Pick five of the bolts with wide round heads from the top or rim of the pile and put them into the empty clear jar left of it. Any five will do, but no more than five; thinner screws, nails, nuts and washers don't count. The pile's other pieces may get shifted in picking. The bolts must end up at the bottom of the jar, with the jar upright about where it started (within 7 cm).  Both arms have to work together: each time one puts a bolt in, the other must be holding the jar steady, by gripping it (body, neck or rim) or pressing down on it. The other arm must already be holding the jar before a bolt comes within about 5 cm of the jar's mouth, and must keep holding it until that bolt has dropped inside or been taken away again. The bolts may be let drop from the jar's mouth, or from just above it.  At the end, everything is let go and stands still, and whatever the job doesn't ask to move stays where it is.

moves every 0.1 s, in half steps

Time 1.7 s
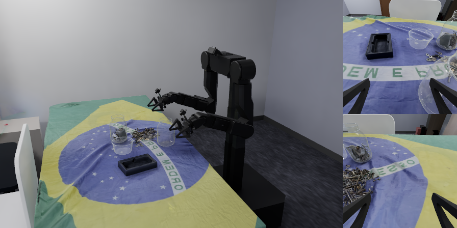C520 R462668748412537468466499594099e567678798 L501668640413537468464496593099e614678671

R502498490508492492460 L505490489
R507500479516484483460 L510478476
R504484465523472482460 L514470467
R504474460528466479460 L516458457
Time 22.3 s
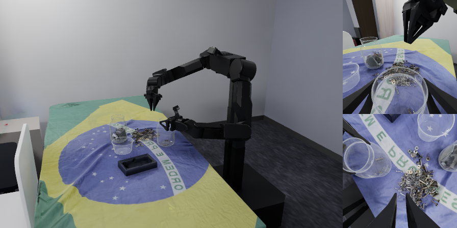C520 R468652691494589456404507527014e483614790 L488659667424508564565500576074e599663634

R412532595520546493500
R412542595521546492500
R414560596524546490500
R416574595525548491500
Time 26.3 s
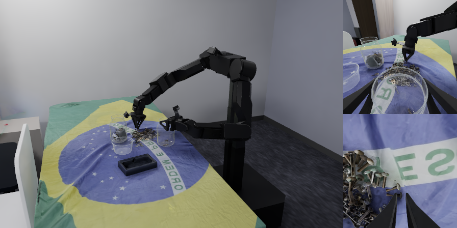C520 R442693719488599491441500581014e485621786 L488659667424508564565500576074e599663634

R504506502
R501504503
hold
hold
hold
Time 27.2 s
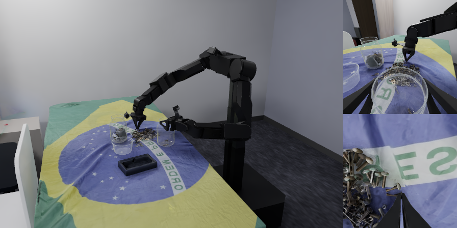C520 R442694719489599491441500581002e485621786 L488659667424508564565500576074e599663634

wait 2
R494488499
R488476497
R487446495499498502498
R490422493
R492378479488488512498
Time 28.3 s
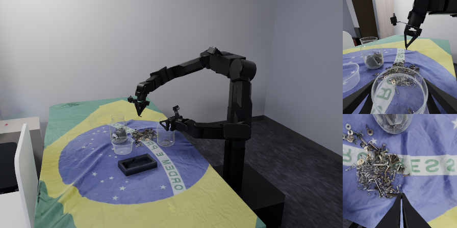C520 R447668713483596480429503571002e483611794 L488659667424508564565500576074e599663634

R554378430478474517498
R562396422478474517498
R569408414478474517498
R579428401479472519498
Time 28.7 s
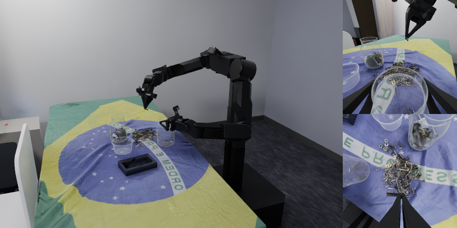C520 R460650698479591463418504557002e482608792 L488659667424508564565500576074e599663634

R588438390477470518498e492494442
R592460391478470517498
R588480401482472516498
R586510404486478513498
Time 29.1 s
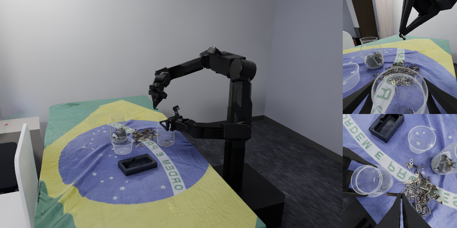C520 R475644678476581447409500541002e482610780 L488659667424508564565500576074e599663634

R588532405487480510498
R572548433495488502498
R546542459e517540455
R510516482e510522481
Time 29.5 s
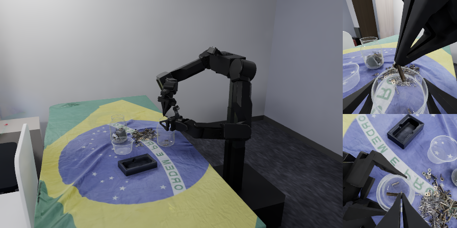C520 R488651666479578441406499533002e484617769 L488659667424508564565500576074e599663634

R499506493
R493494497
R492490499
R493490497
R493490497
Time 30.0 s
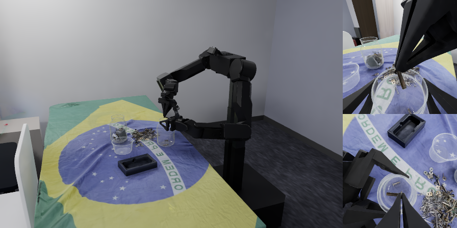C520 R489652666479578442406500534002e485618769 L488659667424508564565500576074e599663634

R493492497
R494494498
R496496498
R498496499
R501498498
R501498498500500500514
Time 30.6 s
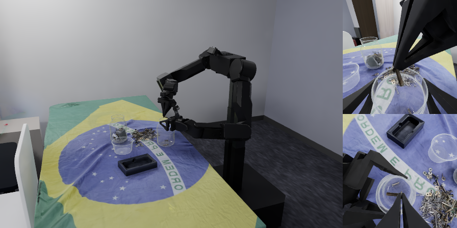C520 R488652666479578442406500534002e485618769 L488659667424508564565500576074e599663634

R501500498500498500513
R500500500500500500511
hold
hold
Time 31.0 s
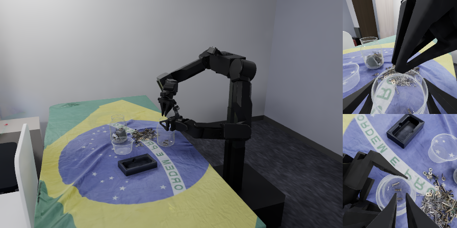C520 R488652665479578442406500534014e485618769 L488659667424508564565500576074e599663634

hold
hold
R482492521503500499500
R464484539505500498500
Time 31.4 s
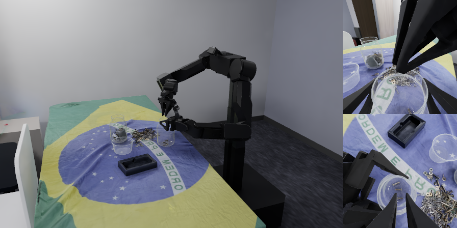C520 R488651666480579442405500533014e484617770 L488659667424508564565500576074e599663634

R429480570510506496500
R399480594518512494500
R395492599520514493500
R394502596518514493500e494474569
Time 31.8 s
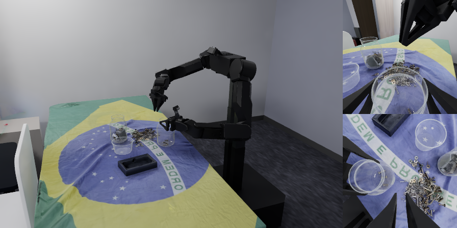C520 R474649681483586452406501535014e482611781 L488659667424508564565500576074e599663634

R401518595519514491500e499482563
R400528597519516491500
R402540597521514492500
R403544596521514492500
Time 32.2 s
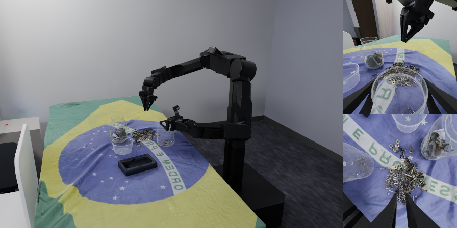C520 R458655696486592464408502540014e482609790 L488659667424508564565500576074e599663634

R409560592524516490500
R416574590524516490500
R429590581524514490500
R437602576524514489500
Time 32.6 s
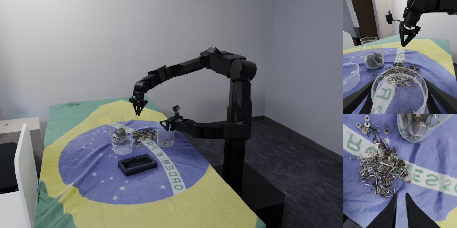C520 R443668710489597479411500546014e482608791 L488659667424508564565500576074e599663634

R460596553522512490500
R483590525517510492500
R505572504509504495500
R508558501
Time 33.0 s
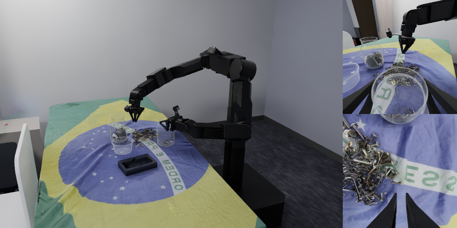C520 R439681714491599486414500550014e482611786 L488659667424508564565500576074e599663634

R504544510
R503538514
R506532507
R507528503
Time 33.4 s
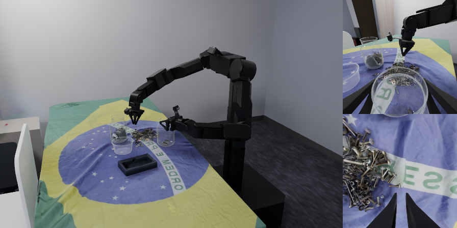C520 R439685715491599486414499551014e483613785 L488659667424508564565500576074e599663634

R507522503
R507518505
R506516507
R507516505
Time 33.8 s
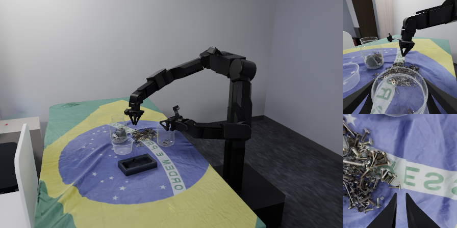C520 R438686715491599487414500551014e483614784 L488659667424508564565500576074e599663634

R508514506
R508514506
R507512503
R504506502
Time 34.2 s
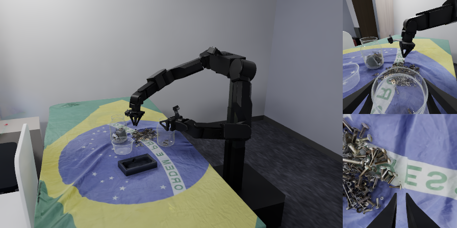C520 R439687715492599488414499551014e483614784 L488659667424508564565500576074e599663634

hold
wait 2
R500510500500498500500
R500520500500496500500
R501518503
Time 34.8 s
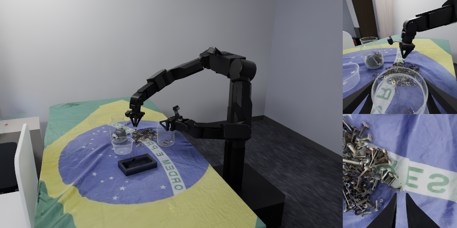C520 R440689715492599487413499549014e483615784 L488659667424508564565500576074e599663634

R500518504
R497514503
R497516503
R499516502
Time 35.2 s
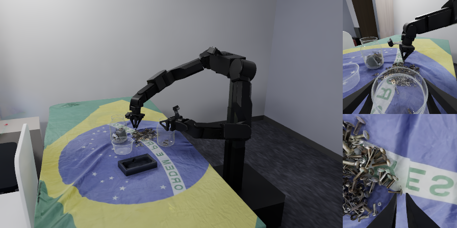C520 R439692715492599487413499549014e483616783 L488659667424508564565500576074e599663634

R498516504
R498516504
R498510504
R501506503
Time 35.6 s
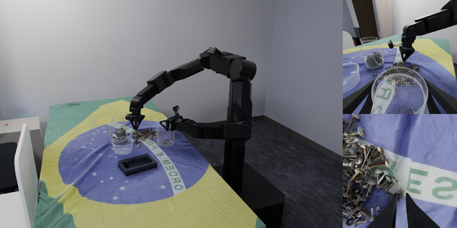C520 R439694715492599488413499549014e484617782 L488659667424508564565500576074e599663634

hold
hold
R500500500500500500485
R499500502500500500485
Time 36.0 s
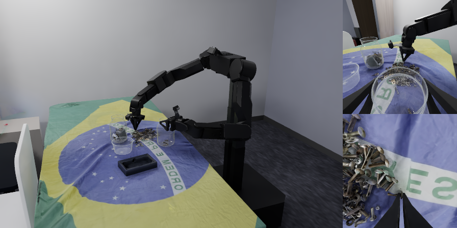C520 R439694715492599488413499549004e484617782 L488659667424508564565500576074e599663634

hold
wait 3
R494490499
R488478497
R487448495
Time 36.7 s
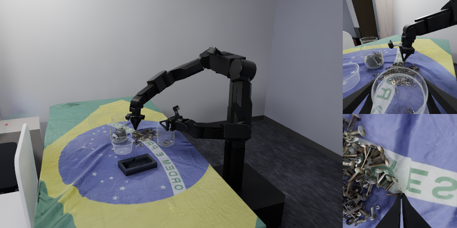C520 R440694716493599489413499549002e483616783 L488659667424508564565500576074e599663634

R490422493497500501498
R496378479484496506498
R498348473476494511498
R513344471473494512498
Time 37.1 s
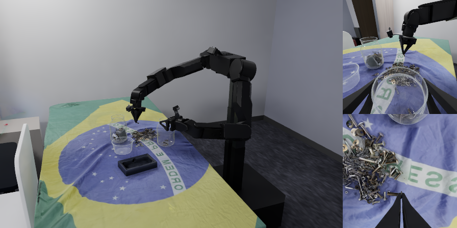C520 R441680713492598484412500548002e482611787 L488659667424508564565500576074e599663634

R529354458473492512498
R553368438473488512498
R562376431475488513498
R572390424475488513498
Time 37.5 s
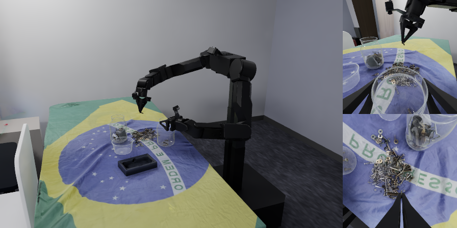C520 R451657702485594468410501544002e482607792 L488659667424508564565500576074e599663634

R576402419475490513498
R586424411475488513498
R599436396475484513498
R606460395476484511498
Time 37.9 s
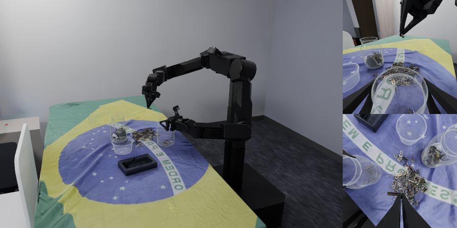C520 R466645687479586454408499540002e482608786 L488659667424508564565500576074e599663634

R603480401476486510498
R604516409482490506498
R601536410487490505498
R580540434493490501498
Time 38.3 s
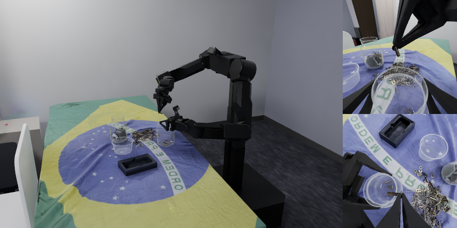C520 R483648669478579443406499535002e484616773 L488659667424508564565500576074e599663634

R552532459498494499498e518540458
R515512485e509522484
R504502495
R495490496
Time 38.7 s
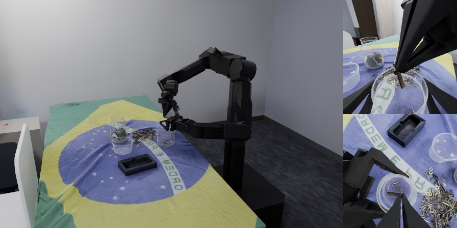C520 R489653666479579442406499533002e486621769 L488659667424508564565500576074e599663634

R494488498
R494488498
R494488498
R498494499
R499496497
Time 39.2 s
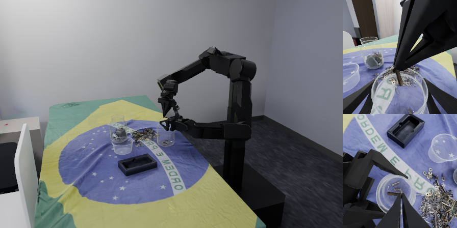C520 R488652665478578442406499534002e486621769 L488659667424508564565500576074e599663634

hold
R501498498500500500514
R500498500500500500510
R500498500500500500508
hold
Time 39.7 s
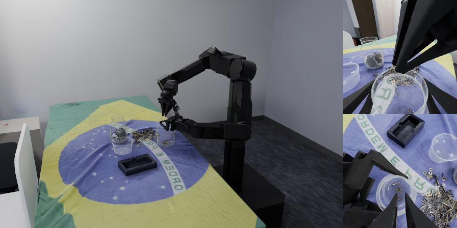C520 R488652665479578442406500534012e486621769 L488659667424508564565500576074e599663634

hold
hold
R478490521501504498500
R458482543503510497500
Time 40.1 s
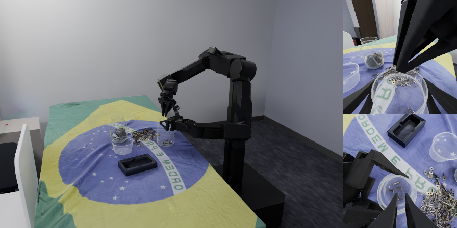C520 R488652666480579442406501534012e486620769 L488659667424508564565500576074e599663634

R422480576507526494500
R398488602513538490500
R396504606514540488500
R399516600514540488500
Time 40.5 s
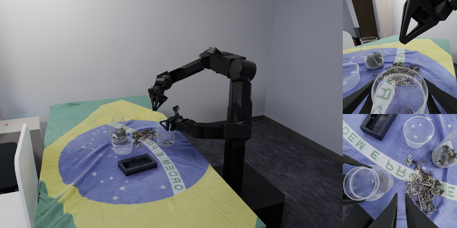C520 R472650682475585454416504555012e484617780 L488659667424508564565500576074e599663634

R400538601516542487500
R397552604516544487500
R406568599516544487500
R411584597517544486500
